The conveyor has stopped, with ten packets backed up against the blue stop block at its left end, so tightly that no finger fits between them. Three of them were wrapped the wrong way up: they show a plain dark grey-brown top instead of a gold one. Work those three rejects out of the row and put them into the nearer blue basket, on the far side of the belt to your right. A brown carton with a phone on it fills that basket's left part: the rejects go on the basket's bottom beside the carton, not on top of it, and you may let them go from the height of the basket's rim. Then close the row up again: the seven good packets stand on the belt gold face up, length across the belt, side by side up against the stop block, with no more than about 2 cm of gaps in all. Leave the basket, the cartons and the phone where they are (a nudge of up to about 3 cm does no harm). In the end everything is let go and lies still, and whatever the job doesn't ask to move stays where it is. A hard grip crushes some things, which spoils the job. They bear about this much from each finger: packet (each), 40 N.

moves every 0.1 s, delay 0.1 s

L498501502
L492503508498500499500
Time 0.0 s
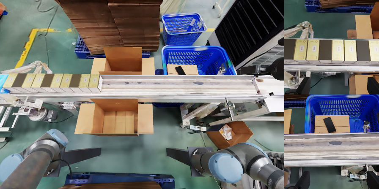C567 R613602321502589546600499498087 L342604321500589546600499502087

L482507517496500498500
L472512527494501496500
L464518534492501495500
L458526541491502494500
L452535546489502494500
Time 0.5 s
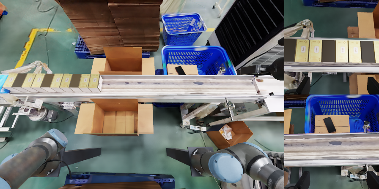C567 R613602321502589546600499498087 L332609331505592539600494501087

L450545551489502493500
L448555553488502493500
L450565552488502493500
L452574549488503493500
L457580545488503493500
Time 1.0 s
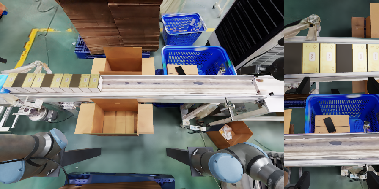C567 R613602321502589546600499498087 L307635355518596519598482500087

L462582540488503493500
L468580534489502494500
L474575527491502495500
L481566520493502496500
L487551514495502496500
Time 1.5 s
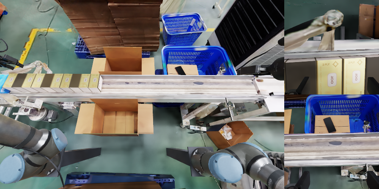C567 R613602321502589546600499498087 L293670369527596503596473500087

L493532509496501498500
L497514504
L499504501
hold
hold
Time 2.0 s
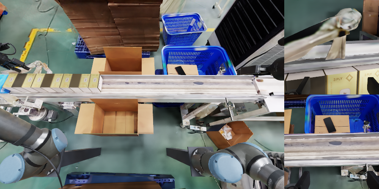C567 R613602321502589546600499498087 L291678371529596500596471500087

hold
L500505504
L501509508
L501512510
L501513509
L500514505
L500515502
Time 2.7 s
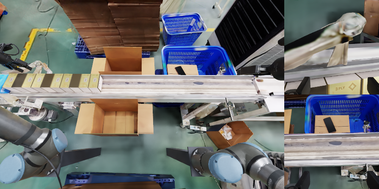C567 R613602321502589546600499498087 L292682374529596500596471500087

L500512495
L501509490
L500504485
L499499486
L499498490
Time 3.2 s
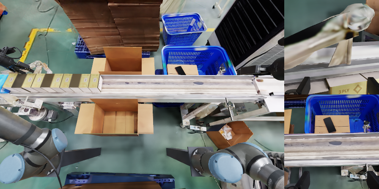C567 R613602321502589546600499498087 L292686371529596499596471500087

L499498491
L499499490
L499499489
L500495492
L500490494
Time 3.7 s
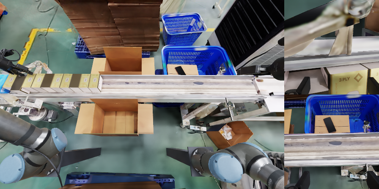C567 R613602321502589546600499498087 L292686367529596499596471500087

L499485496
L499484497
L499484496
L499484494
L499490495
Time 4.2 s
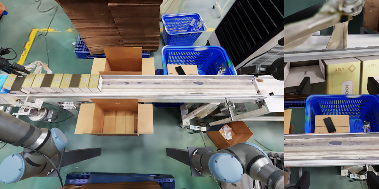C567 R613602321502589546600499498087 L292680365529596499596471500087

L500495497
hold
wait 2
L495502492501500502500
L484507473501500508500
L472511450501500516500
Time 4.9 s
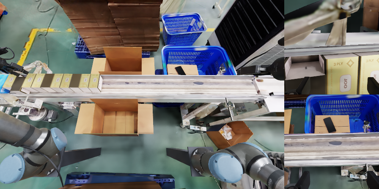C567 R613602321502589546600499498087 L290679361526596500596474500087

L468512435500500522500
L472510435500500521500
L481506452500500515500
L491502476500500507500
L497500494
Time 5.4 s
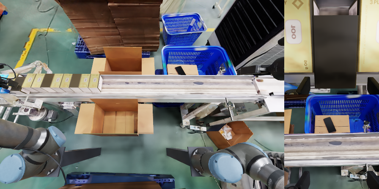C567 R613602321502589546600499498087 L280683337501600500600499500087

hold
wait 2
L499505501
L498510501
L499515501
L500515500
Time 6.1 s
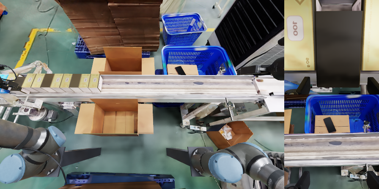C567 R613602321502589546600499498087 L279685338500600500600500500087

L500515499
L500515499
L500512500
L500508500
L500504500500500500460
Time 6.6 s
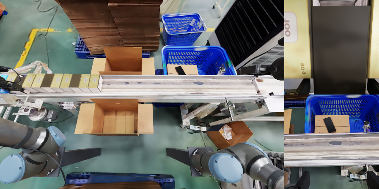C567 R613602321502589546600499498087 L279691338500600500600500500087

L500503499500500500460
L500503500500500500460
L500502500500500500477
L501500500500500500477
L501498499500500500477
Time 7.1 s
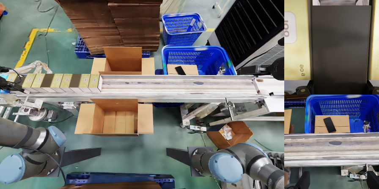C567 R613602321502589546600499498087 L279691338500600500600500500068

L501493499
L500488500
L500484500
L499483501
L500483500
L499484501
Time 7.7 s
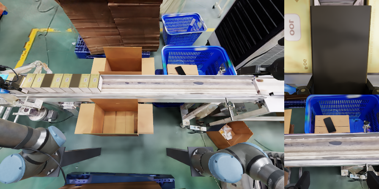C567 R613602321502589546600499498087 L279685337500600500600500500068

L500484500
L499484501
L500483500
L499483501
L500483500
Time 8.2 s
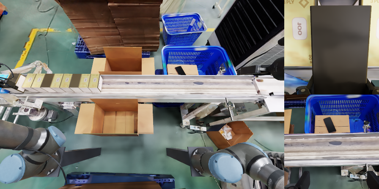C567 R613602321502589546600499498087 L279679337500600500600500500068

L499483501
L500484500
L500484500
L500484500
L499483501
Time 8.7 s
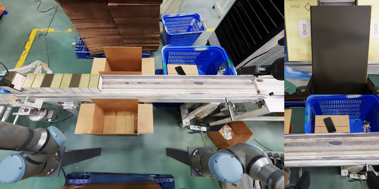C567 R613602321502589546600499498087 L279672337500600500600500500068

L499483501
L500483500
L500483500
L500484500
L499489501
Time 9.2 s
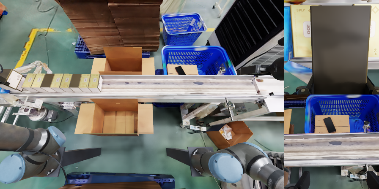C567 R613602321502589546600499498087 L279665337500600500600500500068

L500495500
hold
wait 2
L503499503
L511499513
L524499528
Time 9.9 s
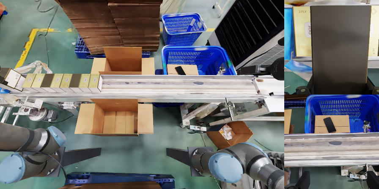C567 R613602321502589546600499498087 L280663338500600500600500500068

L539499544
L555499555
L572498564
L589499569
L607500570
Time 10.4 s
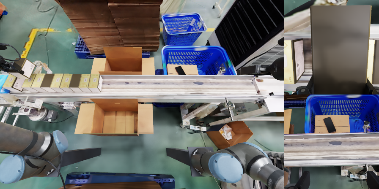C567 R613602321502589546600499498087 L306662363500600500600500500068

L625501567
L642502560
L596502536
L604503527
L624503520
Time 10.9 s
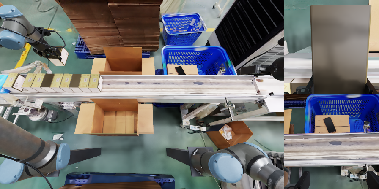C567 R613602321502589546600499498087 L353663385500600500600500500068

L613503518
L616504506
L630505494
L619505494
L616506482
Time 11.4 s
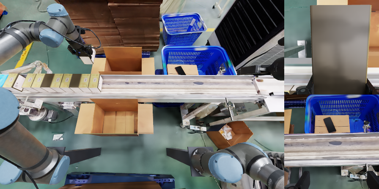C567 R613602321502589546600499498087 L415664389500600501600500500068

L624506470
L613506471
L604506462
L606507451
L596506456
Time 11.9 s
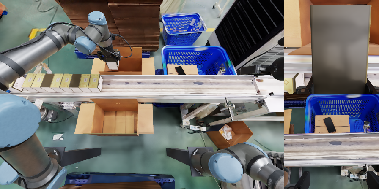C567 R613602321502589546600499498087 L456666377500600500600500500068

L583507453
L580507448
L601508429
L578507438
L556506452
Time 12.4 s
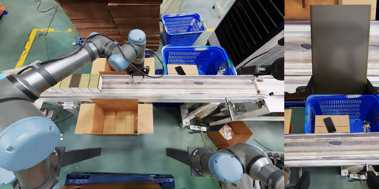C567 R613602321502589546600499498087 L498668352500600500600500500068

L533504469
L515502486
L504501496
L501502500
L501502500
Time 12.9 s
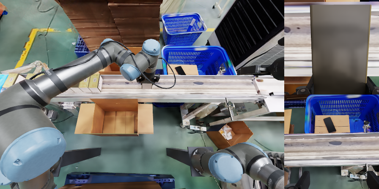C567 R613602321502589546600499498087 L510669342500600500600500500068

hold
hold
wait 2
L501522500
L501563500
L500580499
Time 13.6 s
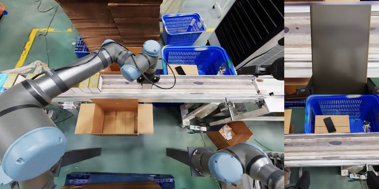C567 R613602321502589546600499498087 L510674342500600500600500500068

L499554499
L499517499
hold
hold
hold
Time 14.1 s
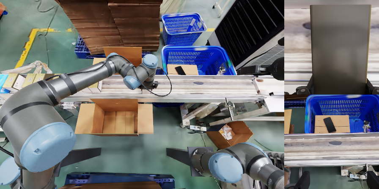C567 R613602321502589546600499498087 L510691342500600500600500500068

hold
L500500500500500500519
L500501500500500500520
L500500501500500500519
L500499501500500500511
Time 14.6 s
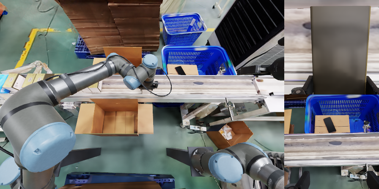C567 R613602321502589546600499498087 L510691342500600500600500500088

L500493500
L500487500
L500482500
L500482501
L500482501
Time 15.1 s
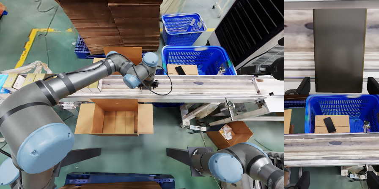C567 R613602321502589546600499498087 L510687342500600500600500500087

L500482501
L500487501
L500493501
L500498501
hold
